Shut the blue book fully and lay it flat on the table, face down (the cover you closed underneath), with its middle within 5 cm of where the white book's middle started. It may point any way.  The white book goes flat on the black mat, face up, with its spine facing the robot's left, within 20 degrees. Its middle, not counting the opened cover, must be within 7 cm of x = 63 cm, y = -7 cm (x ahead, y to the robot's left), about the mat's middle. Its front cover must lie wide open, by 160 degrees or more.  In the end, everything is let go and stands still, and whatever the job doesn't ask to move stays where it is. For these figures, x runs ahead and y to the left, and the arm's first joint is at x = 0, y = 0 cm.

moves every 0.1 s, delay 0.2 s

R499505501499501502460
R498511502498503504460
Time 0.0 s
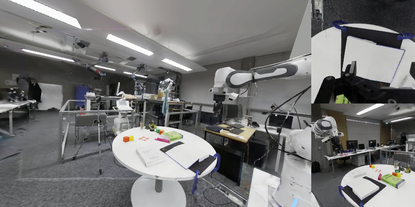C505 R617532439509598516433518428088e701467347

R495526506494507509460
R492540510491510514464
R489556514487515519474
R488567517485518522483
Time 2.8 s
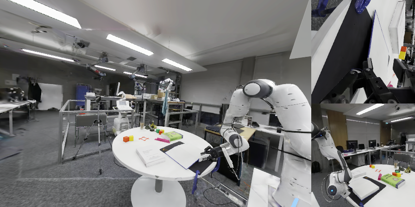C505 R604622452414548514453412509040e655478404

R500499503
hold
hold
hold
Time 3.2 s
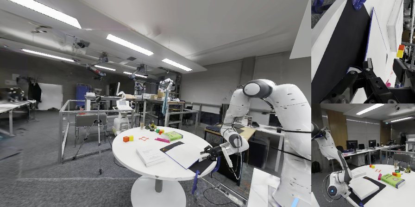C505 R604621454413547516454412508040e655478404

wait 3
R499504500
R498507500
R497516500
R496524500
R491528502
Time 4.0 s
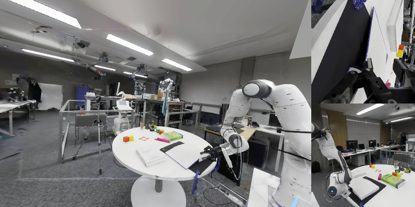C505 R603623454413547516454412508040e654480406

R487530503
R482524504
R478518505
R478510506
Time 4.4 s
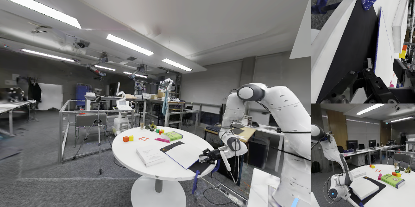C505 R600630454413547516454412509040e649484409

R479505505
R481502504
R482500503498501498500
R487495502492505499500
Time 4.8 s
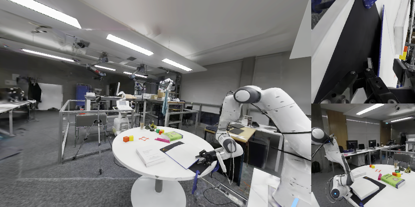C505 R594632456412545516456411508040e646488411

R491489502486509500500
R496484503479514502500
R499479503474518503500
R500475504470522505500
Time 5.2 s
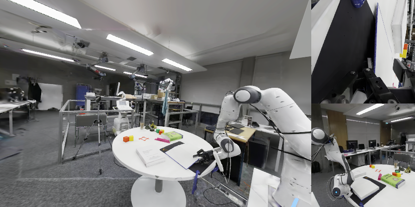C505 R590631457413545518458411519040e645487410

R501471505468525507500
R502467505467526509500
R503464505467526510500
R504461505466526511500
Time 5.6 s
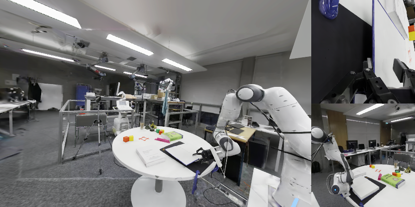C505 R590629458415547523471420553040e648484408

R505459505466527511500
R507457505466527512500
R509457505467526513500
R515458508467526514500
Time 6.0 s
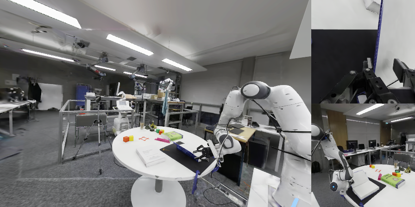C505 R591623461417548529495441581041e653480405

R521460510466526514500
R527466512466525515500
R531470513466524515500
R534479511465522515500
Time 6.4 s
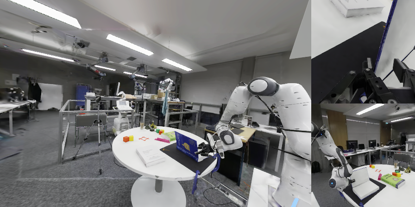C505 R595614465419546535524472593041e659475401

R536487510464520515500
R532496504463519514500
R529501499462519514500
R523507496462518514500
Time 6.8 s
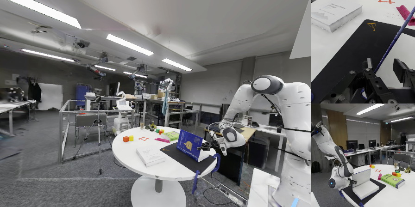C505 R604611471420546538547508588041e664473401

R520511496462518513500
R519517499462518513500
R518521502461519512500
R517523506461519512500
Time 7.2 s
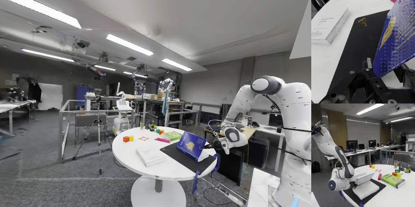C505 R610614471421549537559544568041e666474404

R514524508462519512500
R514521503468516510500
R514517497473513508500
R515510486482508505500
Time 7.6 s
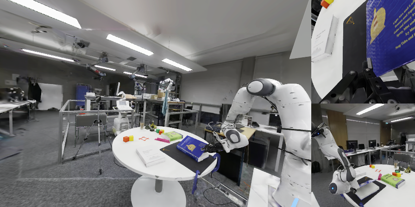C505 R615620474423553535563570534041e666476408

R515504479489504503500
R515497472494500501500
R516492468496497500500
R507474470501488493500
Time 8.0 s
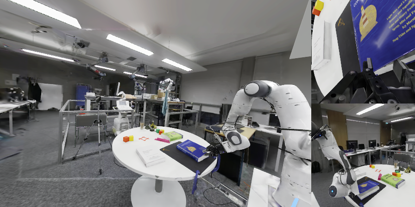C505 R620625471424555534563575520041e666477410

R499456473505479486500
R491444478510472479500
R483437480512469475500
R476444482514467475540
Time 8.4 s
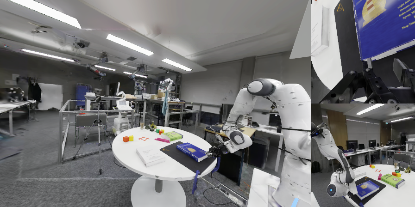C505 R621621464425563522566567534041e669474403

R473455485515467476540
R472470491516466477540
R471482496516466478536
R470491502516466479527
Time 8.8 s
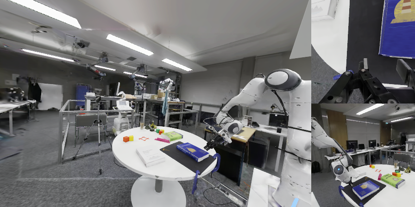C505 R612608460437577507561543567060e672467390

R468495506516466479519
R467502511516465479510
R465507514515465479500
R465515519513465478500
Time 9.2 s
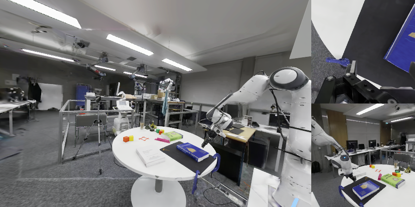C505 R603605459453588499535520591088e669467388

R464521523512466477500
R464526527511466476500
R464530528510466476500
R465531530510466475500
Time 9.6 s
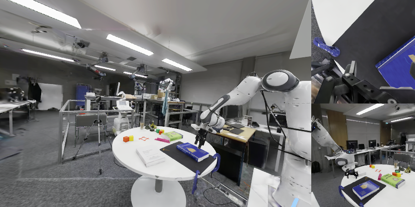C505 R593609462475597497499503600088e660472393

R465530532510465475500
R467527531510468476500
R468523531509471478500
R475516526508478482500
